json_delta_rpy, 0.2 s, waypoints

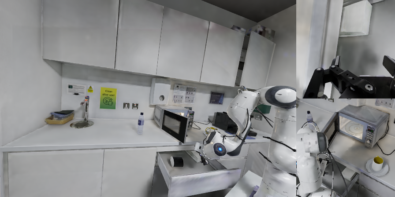R 399 92 -63, 59 -47 -66, -72 6 -69, 88. Camera -20 915 469, 86 -51 -10, -50 -86 11

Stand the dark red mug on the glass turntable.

{"arm": {"position": {"x": 32.0, "y": 82.3, "z": -28.8}, "rotation": {"roll": 16.2, "pitch": 5.1, "yaw": -1.8}}}
